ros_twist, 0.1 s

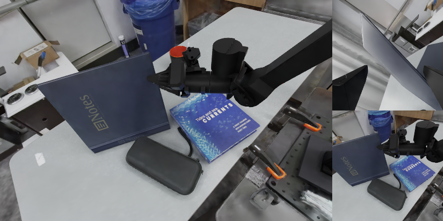R 479 110 217, 89 46 -3, 23 -50 -84, 75. Camera 228 323 516, 45 -40 -80, -79 -60 -14

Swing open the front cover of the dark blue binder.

twist: {linear: {x: -0.042, y: 0.033, z: 0.009}, angular: {x: -0.12, y: -0.07, z: 0.08}}
gripper: {position: 0.077}
